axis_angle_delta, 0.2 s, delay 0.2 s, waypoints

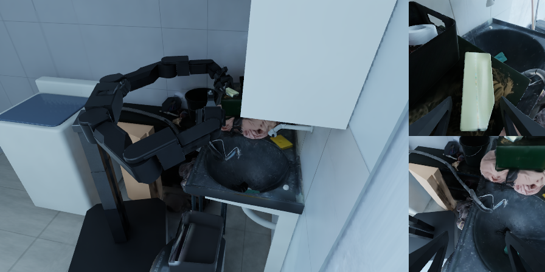R 462 -233 298, 8 79 -60, 99 -11 -1, 71. L 645 202 226, 37 -81 -45, -93 -37 -9, 61. Camera 316 -1114 826, 11 82 -56, 99 -14 0

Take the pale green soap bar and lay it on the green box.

right position: 0.0 0.0 0.0; rotation: -0.36 -0.18 -0.92 0.4; gripper: 7.2
left position: -1.0 2.3 2.9; rotation: -0.67 -0.37 0.65 0.4; gripper: 6.2
